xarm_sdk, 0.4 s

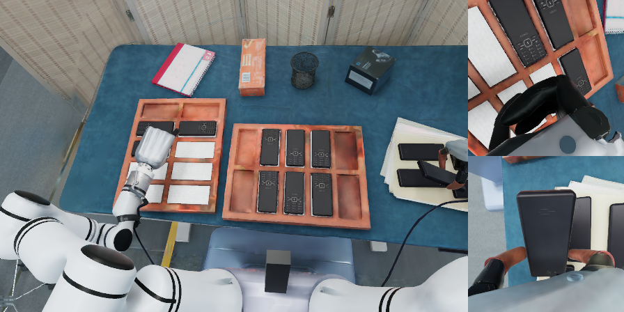R 335 -425 109, -30 20 -93, 95 -2 -31, 55, tips -6 86 129, -14 135 147, -18 83 83, -33 84 73, -48 86 62. L 397 322 120, 40 -8 -91, 82 -41 40, 66, tips 12 82 131, 27 137 147, 33 80 94, 46 78 77, 62 74 66. Camera 3 2 889, 43 15 -89, 9 -99 -12
right.set_servo_cartesian([335.4, -425.3, 108.8, -161.4, -10.6, 85.0])
right.set_gripper_position(450)
right.move_thumb(-6.0, 86.0, 129.4)
right.move_index(-13.6, 135.4, 146.8)
right.move_middle(-18.3, 83.1, 83.3)
right.move_ring(-33.4, 84.4, 72.6)
right.move_little(-47.7, 85.8, 62.1)
left.set_servo_cartesian([397.4, 322.1, 119.8, 156.4, -5.8, 66.3])
left.set_gripper_position(569)
left.move_thumb(11.8, 82.2, 131.3)
left.move_index(26.6, 137.5, 147.4)
left.move_middle(32.6, 79.6, 93.6)
left.move_ring(45.6, 78.4, 77.3)
left.move_little(62.0, 74.4, 66.4)

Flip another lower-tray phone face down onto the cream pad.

right.set_servo_cartesian([339.8, -485.6, 94.0, -168.1, -0.3, 87.9])
right.set_gripper_position(265)
right.move_thumb(-6.0, 85.7, 129.7)
right.move_index(-13.6, 135.3, 146.8)
left.set_servo_cartesian([414.7, 364.0, 100.1, 163.6, 0.7, 76.0])
left.set_gripper_position(628)
left.move_thumb(11.7, 82.7, 130.9)
left.move_index(26.6, 136.8, 147.3)
